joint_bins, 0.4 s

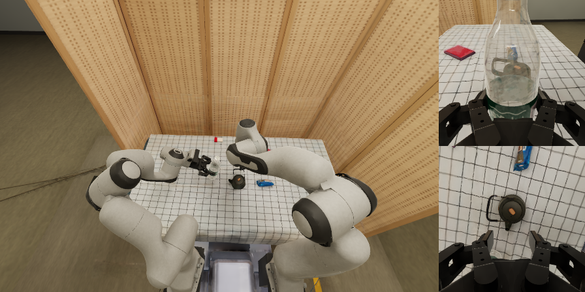R joints 6 0 22 -128 0 128 59, 465 -7 246, 0 0 -100, -97 -24 0, 50. L joints 71 44 -60 -131 -33 130 86, 488 150 133, -3 -91 -42, -100 3 0, 57. Camera -127 75 1153, 62 4 -79, 7 -100 0

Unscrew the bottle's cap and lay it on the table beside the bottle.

136 135 135 148 125 114 137 150 135 153 135 124 124 120 148 52
